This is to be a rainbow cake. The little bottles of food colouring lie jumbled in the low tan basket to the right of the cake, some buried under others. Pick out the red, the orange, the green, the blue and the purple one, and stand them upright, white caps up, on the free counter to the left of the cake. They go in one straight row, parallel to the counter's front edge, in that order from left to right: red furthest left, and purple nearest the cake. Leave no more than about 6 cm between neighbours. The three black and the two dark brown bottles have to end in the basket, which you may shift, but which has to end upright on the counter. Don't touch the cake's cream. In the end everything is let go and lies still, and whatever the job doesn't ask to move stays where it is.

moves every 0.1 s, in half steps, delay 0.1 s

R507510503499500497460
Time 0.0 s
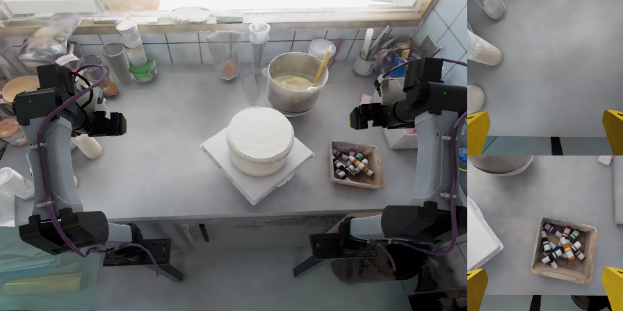C558 R599645370497587549600500505093 L405645364497588547600500506093

R514522508496498494460
R528554511490496487460
R542576514485492483476
R557610514475486477486
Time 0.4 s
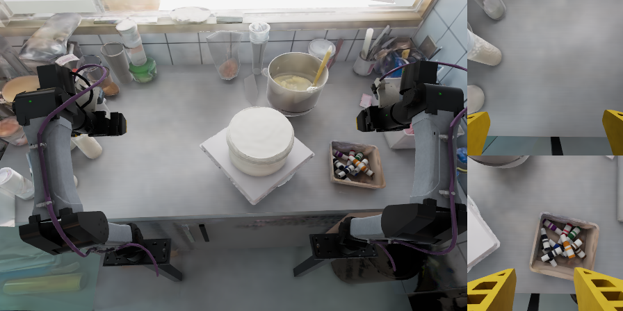C558 R600650370498589545600499507039 L405645364497588547600500506093

R568628514467480474500
R568640507457472472500
R568644503449466471500
R558636499448462473500
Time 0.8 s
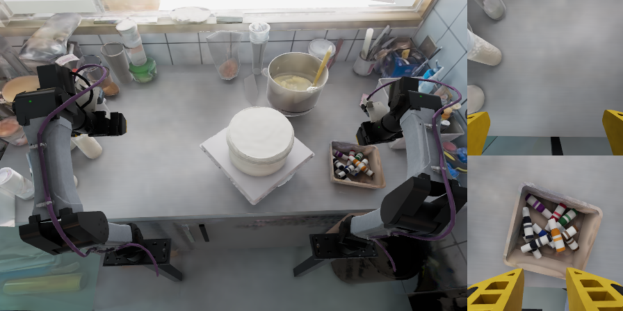C558 R608673370503597524598493516031 L405645364497588547600500506093

R551630496447458477500
R540606492455462484500
R530586490463468490500
R518556488477478493500
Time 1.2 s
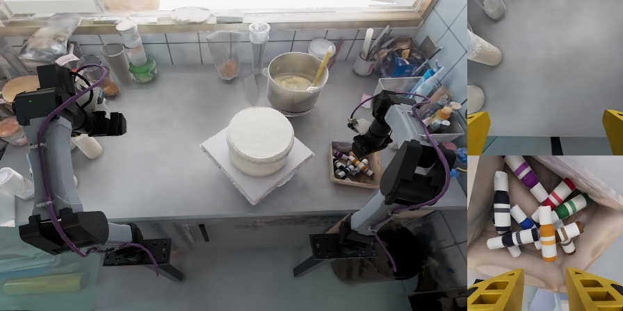C558 R614694371509600498593492536031 L405645364497588547600500506093

R509536482484486496500
R506518485490492498500
R505510487492494499500
R503506488492496499500
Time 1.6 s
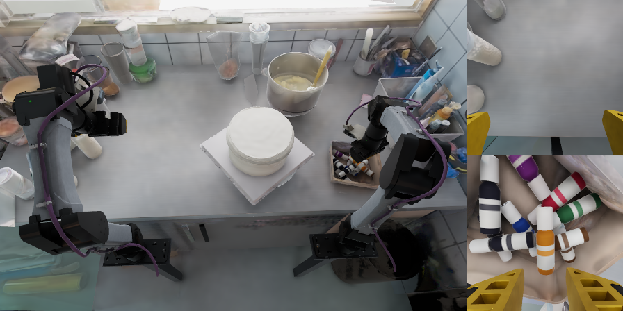C558 R616699370511599494590492542031 L405645364497588547600500506093

R503506488492498499500
R501506486491498501500
R501506486491498501500
R501506486491498501500
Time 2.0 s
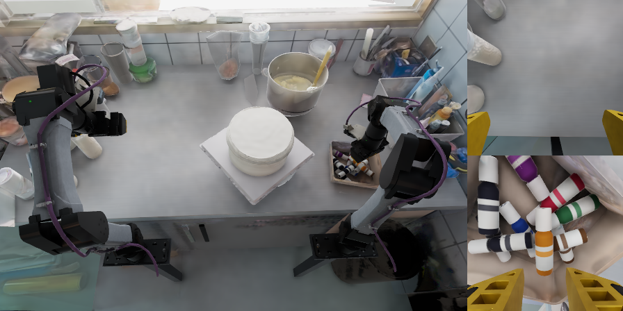C558 R616699370511599494590492543031 L405645364497588547600500506093

R501504487494500500500
R501502487
R500500489
R499500491
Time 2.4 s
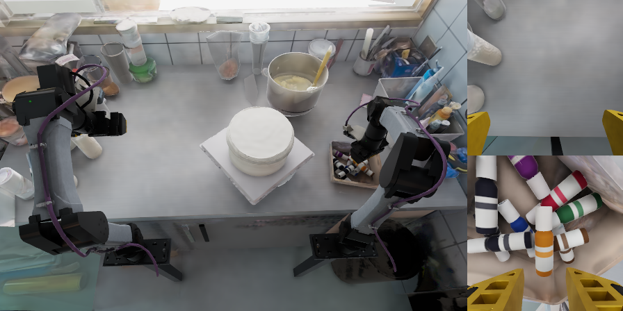C558 R616700370512599493589492544031 L405645364497588547600500506093

R498500493
R498500493
R500500496
hold
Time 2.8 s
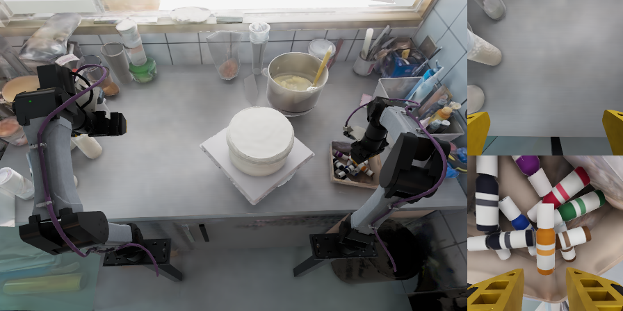C558 R616700369512599491590493544031 L405645364497588547600500506093

hold
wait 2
R503502497493502502500
R507508492487502501500
R511520500489504502500
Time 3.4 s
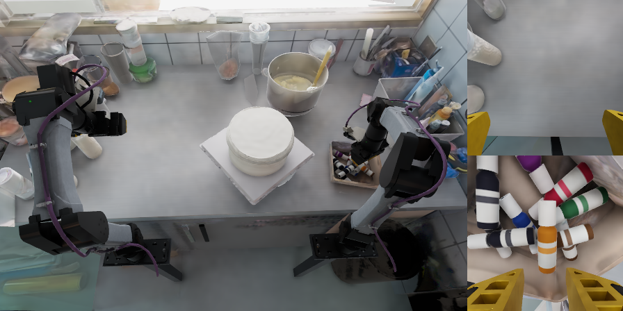C558 R616701368511599489590495544031 L405645364497588547600500506093

R515526512
R513526516
R511528515505502498500
R508526512507500498500
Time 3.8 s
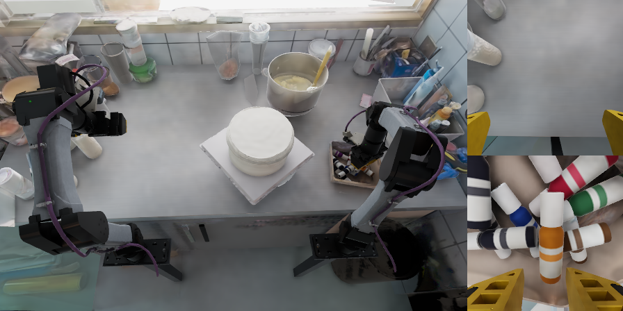C558 R617705366509598482591500542031 L405645364497588547600500506093

R505526509504500500500
R506516513
R506510517507498498500
R506508517507498498500
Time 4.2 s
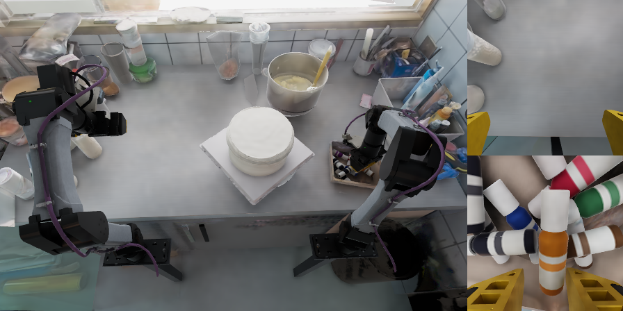C558 R617708365509598480591500542031 L405645364497588547600500506093

R504506517507498498500
R504506517507498498500
R504506517505498498500
R503506514
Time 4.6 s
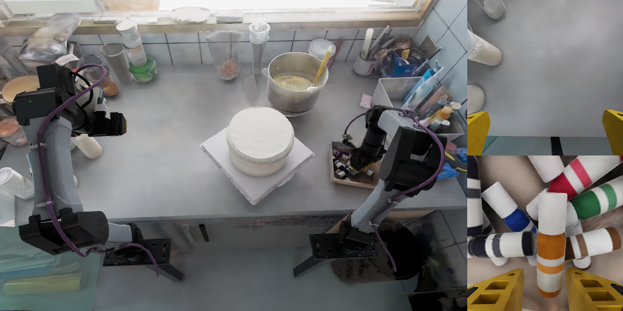C558 R618708365509598482591500542031 L405645364497588547600500506093

R503504510
R502500507
R500498504
hold
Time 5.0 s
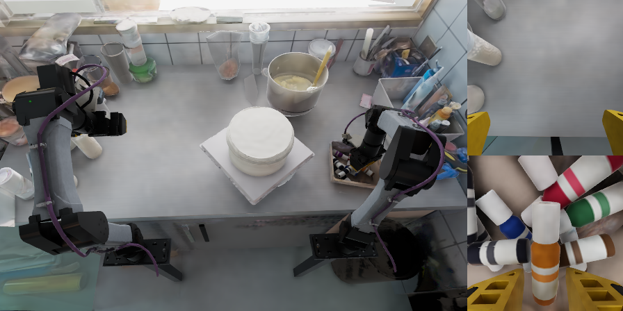C558 R618709366510598483591499542031 L405645364497588547600500506093

hold
R499498502500500500476
R499498502500500500476
R499498502500500500489
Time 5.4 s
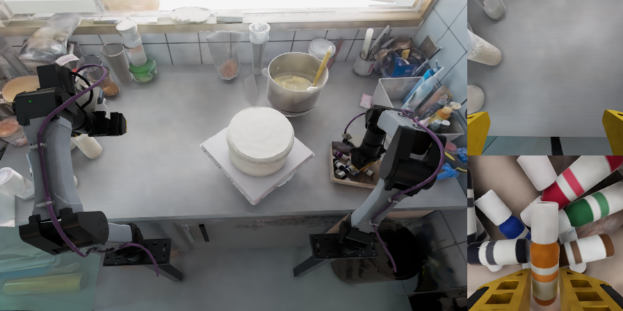C558 R618709366510598483591498542019 L405645364497588547600500506093

R499498502502500501489
R500498500502500501489
R499492497500500500490
R495486496497500501490
R493470495
R494456493495502502490
R490434494496496505490
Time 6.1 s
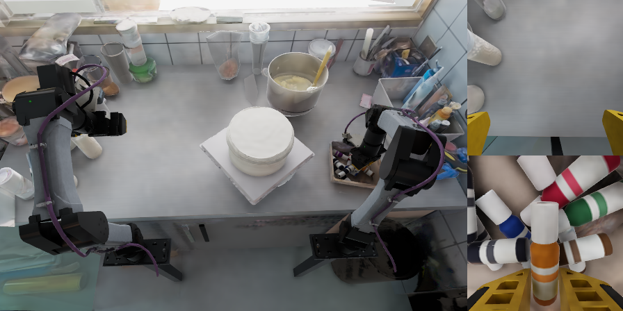C558 R618708367510598483591498542019 L405645364497588547600500506093

R484422492497492507490
R468410488502476511490
R451400483506462517490
R425392477513444522490
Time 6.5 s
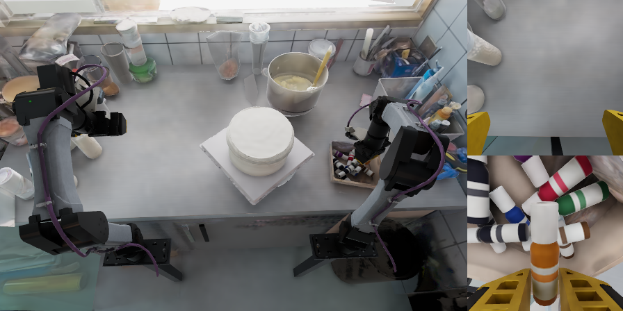C558 R618700368510598484588499547019 L405645364497588547600500506093

R406390476516434526490
R401406472515436523490
R404422471513442522490
R424444475509458516490
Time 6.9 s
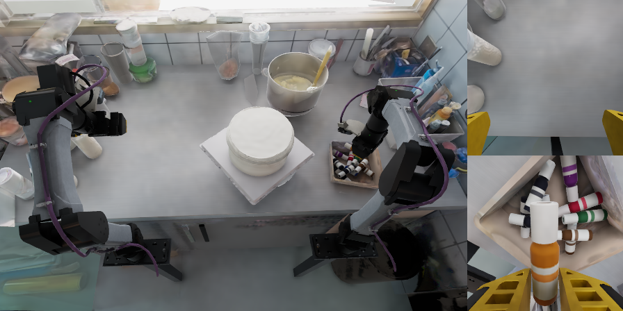C558 R607686368506600494570500571019 L405645364497588547600500506093

R443456480508470512490
R463468484505484509490
R477474489505492509490
R483476489503496508490
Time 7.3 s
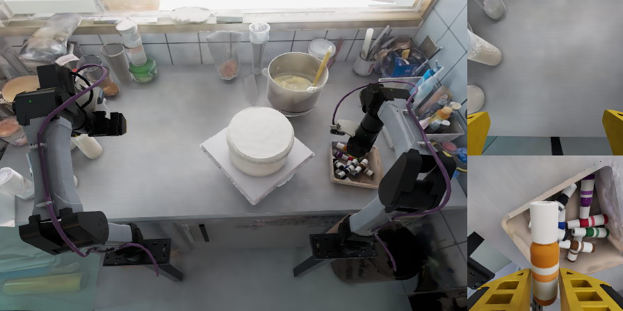C558 R600682366503600497559500581019 L405645364497588547600500506093

R483476489503496508490
R483476489504496506490
R485476490504498506490
R486480492504498506490
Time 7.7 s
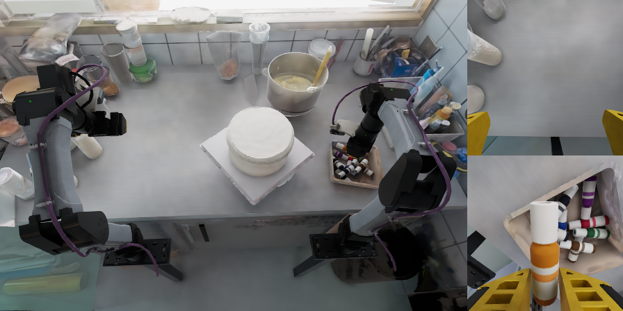C558 R599681366502600497558501582019 L405645364497588547600500506093

R490486494
R495496496
R496500499
hold
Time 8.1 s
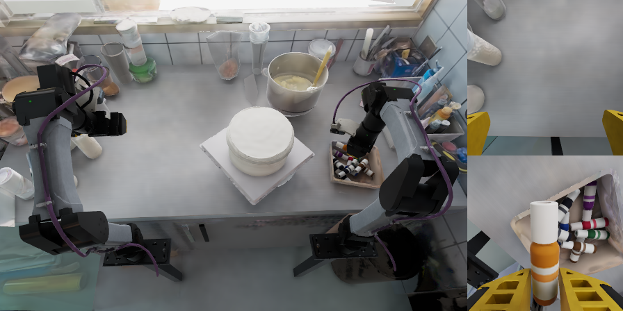C558 R598679365500600499557501582019 L405645364497588547600500506093

hold
hold
hold
R493490502504496500490 L506498500503498497460
R483478500508490501490 L513496499508494497460
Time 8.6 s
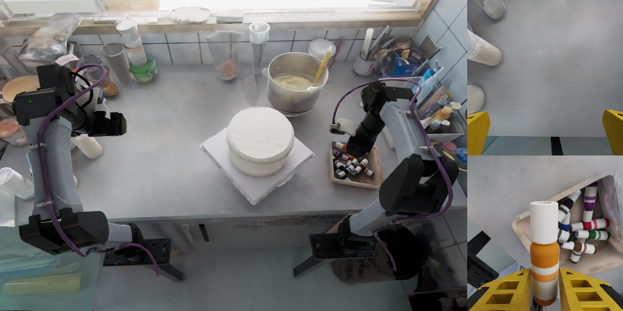C558 R598679365500600499557501582019 L405645364497588547600500506083

R457450507522476500490 L530492495514488491467
R437426512534464500490 L546486488521482485486
R406406515547452501490 L562478479531472476493
R386398516554444504490 L570474476537466467500
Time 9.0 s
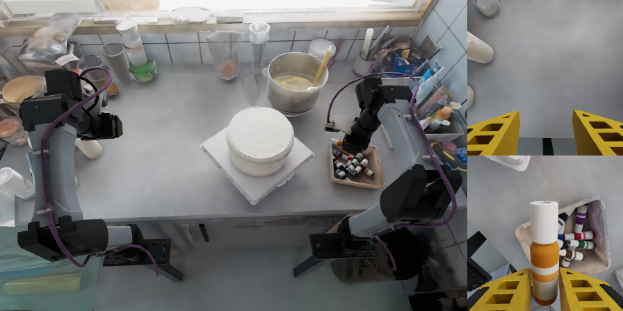C558 R590671366499599511545491589019 L411646362500587550599495510041

R366406519557442507490 L576478476536460456500
R354414527558444510490 L576476480537456448500
R342426535559448514490 L572478485536456441500
R332430546561452520490 L571476489534456434500
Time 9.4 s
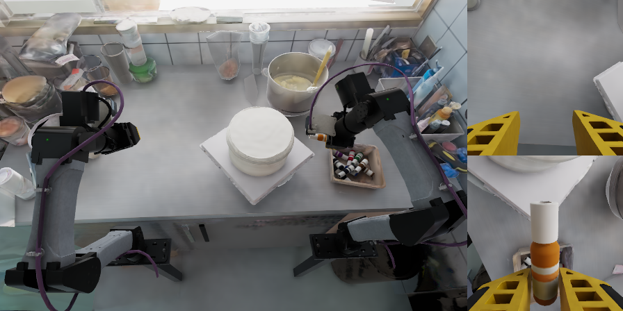C558 R567657363488594532512469594019 L425646356510578562594473519041

R328436549563458525490 L567472494533456427500
R321436550564462529490 L567468498529460421500
R318444549560464534490 L564468501525464415500
R313454545555466536490 L563466503520468409500
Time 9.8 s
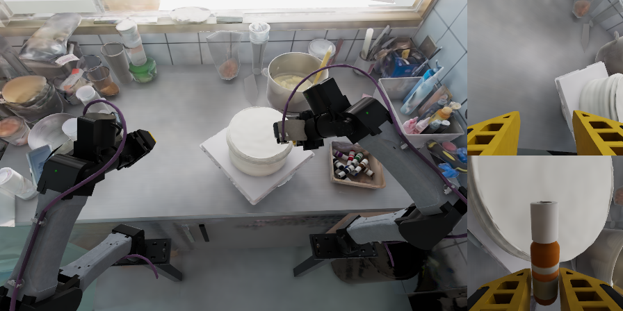C558 R539650363465582545486448584019 L438646351524565572577442527041

R308466545550466537490 L562464505515474407500
R300474544548466536490 L560460506512480404500
R299476542547466538490 L557456507508486402500
R299472537546464542490 L557458507504494403500
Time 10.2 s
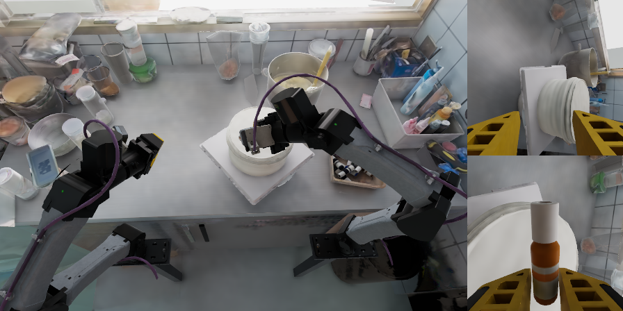C558 R511648363444568548476432569019 L447646349539549578543415532041

R300472534545464543490 L553460508500502408500
R300474527543464545490 L547458506500508412500
R318476521538466541490 L536460506499508425500
R336470518533470541490 L526462504499508435500
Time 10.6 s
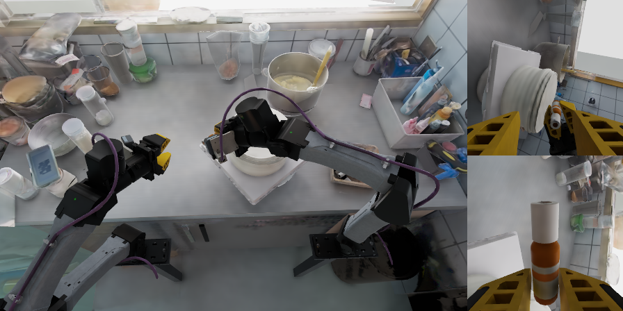C558 R484652364428555543471421553019 L454648350553534577506407537041

R377456518529478537490 L518464503500506451500
R408454520524486533490 L510472502502504462500
R441454518520492527490 L507472498505504476500
R459458518515498523490 L505472498507502483500
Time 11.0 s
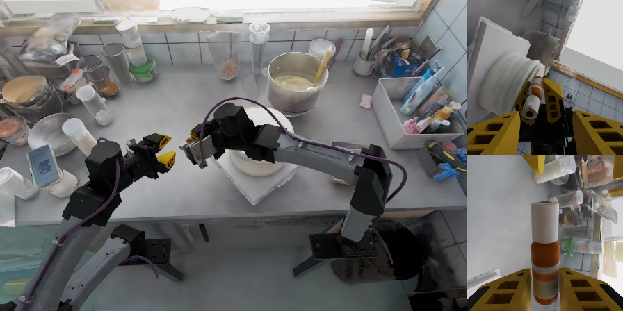C558 R468654364420547538471415544019 L455648351560526576486410542041

R468464515512500520490 L505472498509502488500
R470466516512500520490 L503472497510502491500
R472470517510500519490 L503476497509502493500
R473474515510500519490 L503476497510504495500
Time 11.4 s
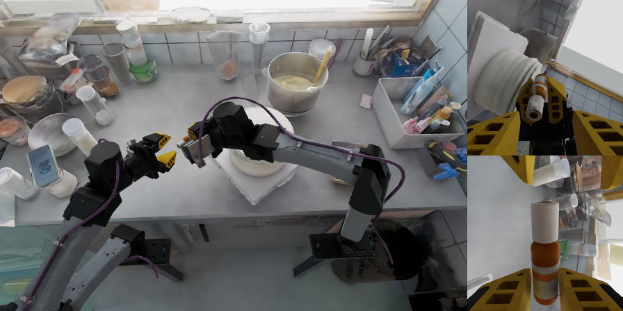C558 R467653364419544538472413542019 L456647351561524576482411543041

R475474514509500516490 L503482499508502497500
R482472512508502514490 L503488499505502498500
R488472508506500513490 L500492500
R491474505505500510490
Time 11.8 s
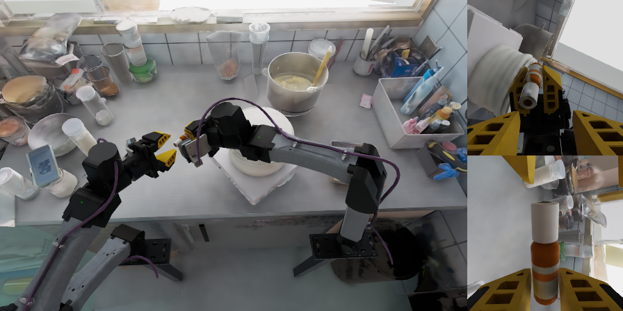C558 R464652366417540538475412540019 L456644351562521576481410540041

R497484503503500508490
R499492502
hold
R503504499
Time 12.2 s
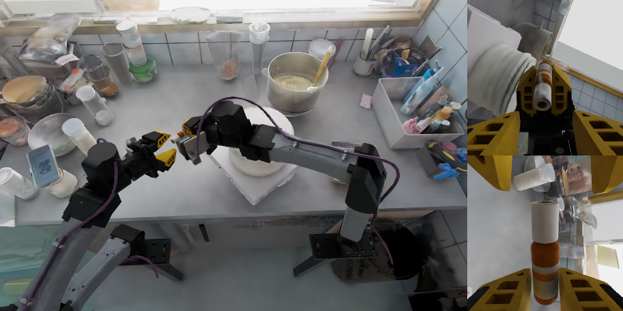C558 R463649366415536539480410538019 L456644351562520576481410539041

R503506499
R503506499
R503506499
R503506499
R503506499
R503506499
R503506499
R503506499 L502498505504502500500
R503506499 L506494511508502497500
R503506499 L512500524510502497500
R503506499 L517510534510502497500
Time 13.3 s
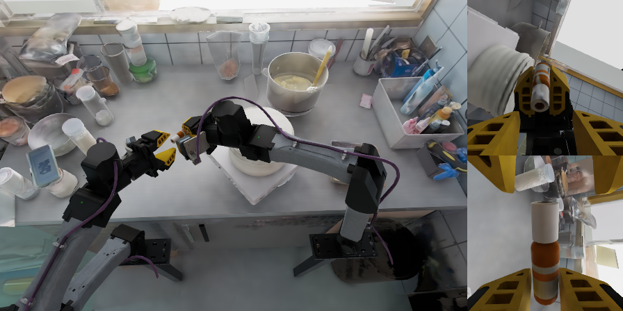C558 R463649366415535539480410538019 L456643352562518576480409537041

R503506499 L519520533504502500500
R503506499 L518522524500504500500
R502504501 L514508514
L509500506
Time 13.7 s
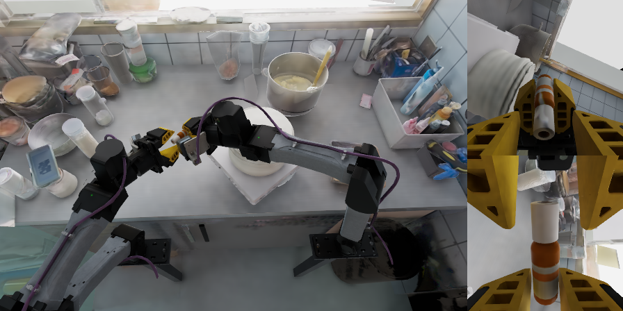C558 R463650366415536539479410538019 L458647356562518576480409538041

L507500503
L506502500
L506504500
L506504500
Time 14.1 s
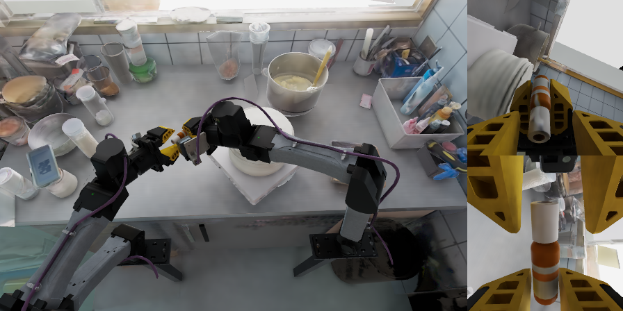C558 R463650366415536539479410538019 L458646357562517576480409537041

L506504500
L506504500
L504504500499502502467
L503502499499500502467
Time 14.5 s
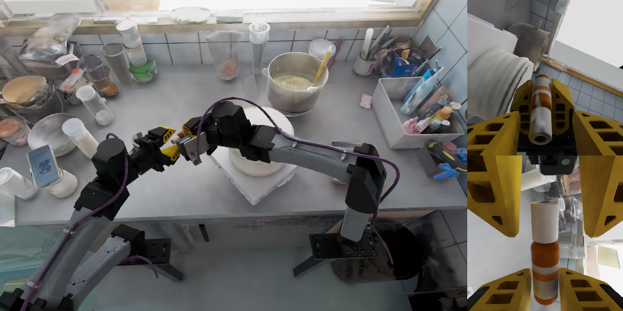C558 R463650366415536539479410538019 L459646357563517576480409537032

L500502500500500500484
L498498499502498501493
L500498500502500501493
L500498500502500501493
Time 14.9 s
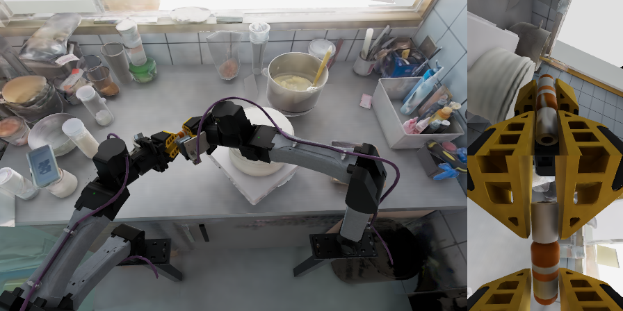C558 R463649366415535539480410538019 L459647357563518575481409537015

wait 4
R501502498499500497520
R501502498499500497520
R501500498501500498515
R498494499 L497498501
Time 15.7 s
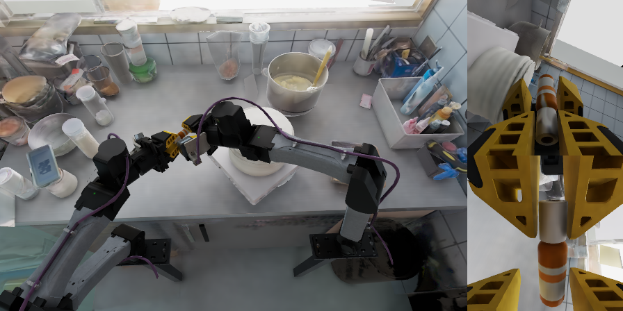C558 R464651366416538539478411539037 L459647357564517575481409537015

R497490501 L496500500
R497490501 L496500500
R509490499502502501500 L493506497495502502490
R522492498501504498500 L490514494492506503490
R557494497497512492500 L463522503488504515490
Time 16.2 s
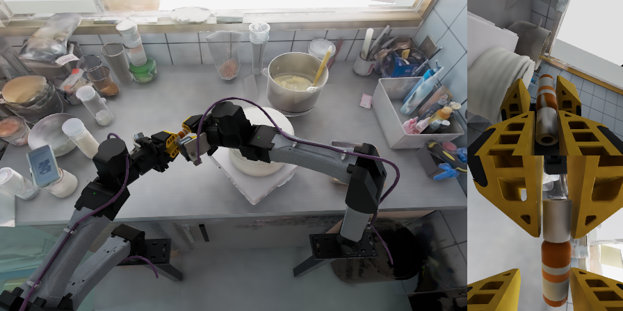C558 R464651366416538539478411539037 L459647357564517575481409536015

R592496495494518487500 L441532509482502525490
R638498498489528479500 L407532530477496543490
R666500505486536475500 L390526541474496556490
R688508518480544473500 L377536551470502572490
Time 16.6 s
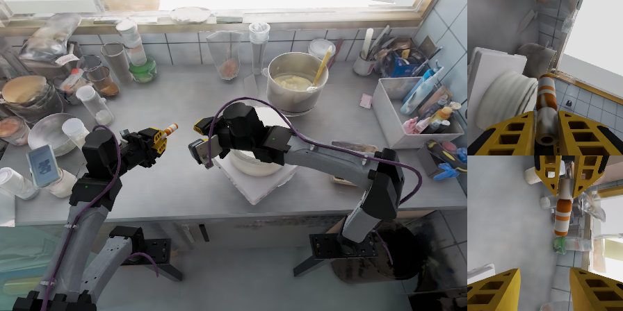C558 R476649363420543541475413542037 L445649363554529579491409540015

R696522521477548472500 L372552553464508582490
R695532518472546472500 L380572548452520589490
R692540513469544471500 L386582545447528593490
R689542510468542472483 L399592533438538592490
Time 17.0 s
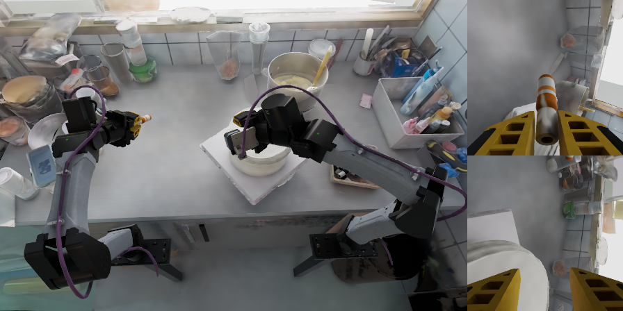C558 R504645366434554553477419554037 L424655379535560572525420554015

R689542505465542474483 L404596525433546590490
R687548500464542477491 L421606510424554580490
R684548497463540479500 L436612499416562572490
R676550494462536483500 L456610485417564558490
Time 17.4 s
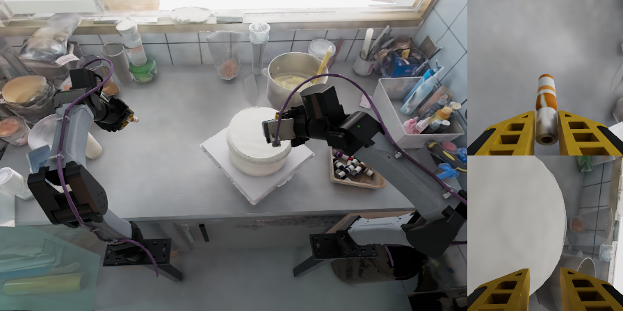C558 R534646370454566560485428568021 L409668391516587547565455561015

R669550491461534485500 L472606478418566545490
R664554493462534487500 L484600470430556531490
R657550493464532488500 L488594472441544520490
R653554498465534491500 L494586461451528509490
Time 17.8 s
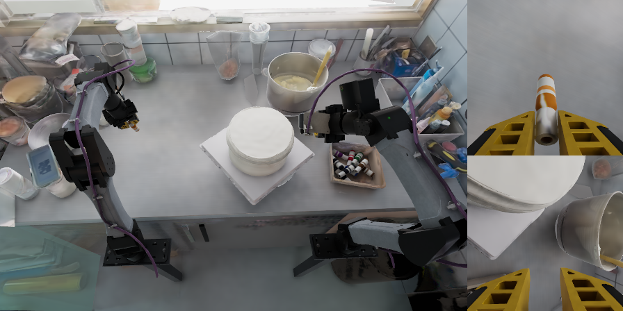C558 R564653373474578557501441581021 L405685398505598517588488546015

R649562503465534491500 L497580464460516504490
R641582512464536494500 L498570461465508501490
R637594517464538494500 L501568460468504500490
R618616516464540499500 L502560458470502501490
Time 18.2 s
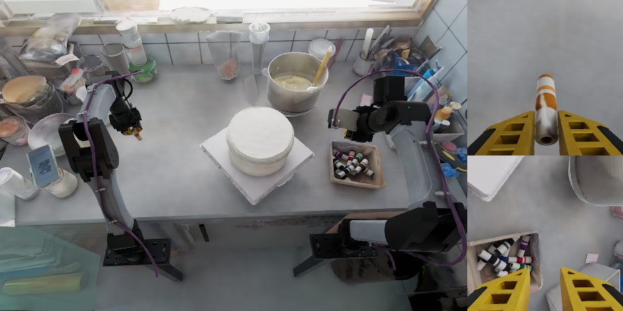C558 R591661376491587549520453586021 L405696397504600505592495538015

R606638515461542500500 L503554458470500499490
R582654515464540503500 L502538462474500501490
R567658515469542503500 L502528467478500500490
R543638510475536503500 L503524465478500500490
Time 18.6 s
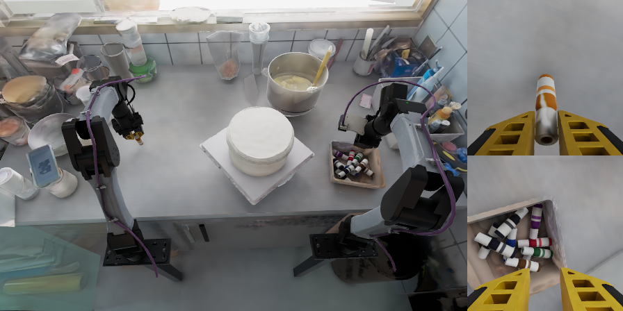C558 R606682378497595532538472588021 L405701396504600501592496538015

R528618506480532501500 L503522465478500500490
R519580501487522501500 L503522465478500500490
R511558494489516500500 L503522465478498500490
R510538491492510499500 L503520465478498500490
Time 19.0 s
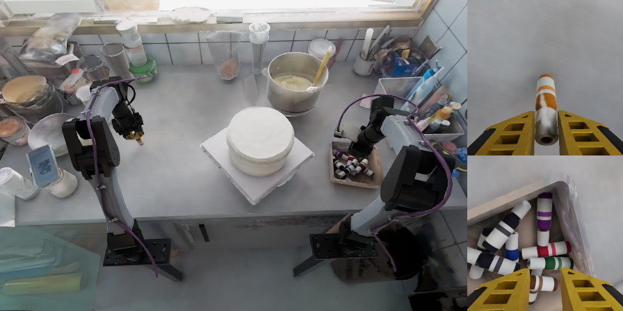C558 R609698380498597523549481585021 L405702396504600500593496538015

R509530488492508499500 L502512467481498499490
R508526486491506501500 L502504468486498499490
R506526485489506500500 L502498477489498500490
R507526483489506500500 L502496484494498500490
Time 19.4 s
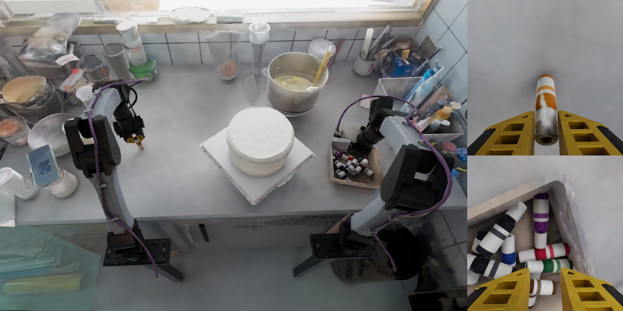C558 R609699380499597524550479584021 L405704394504600494593499537015

R507526483489506500500 L501496492
R506522485491506501500 L501496498
R506514490494504500500
R505504493 L499496502
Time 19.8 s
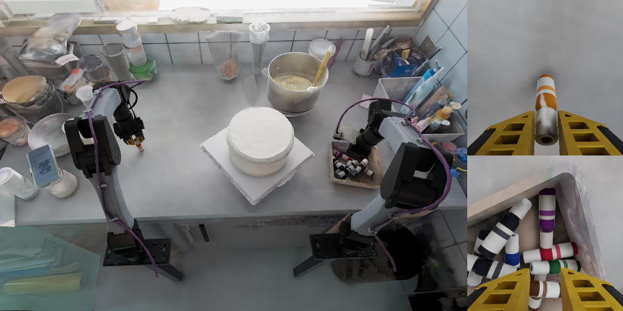C558 R609702379499598521552483584021 L405704392504600491593500538015

L499496502
L499496502
L499496502
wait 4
R501510509503500499500 L500500504
R503518519507500498500 L500502506
R505538526508502497500 L500506506
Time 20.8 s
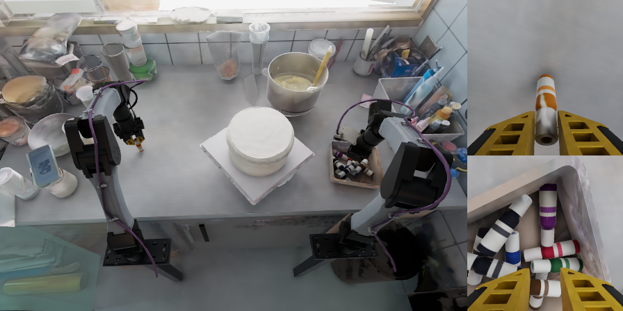C558 R610703378499598520552483584021 L405704392504600491592500538015

R506554534510502497500 L500512506
R504550527507502498500 L500518506
R500540522504502500500 L499522508
R501518520507500498500 L500520511
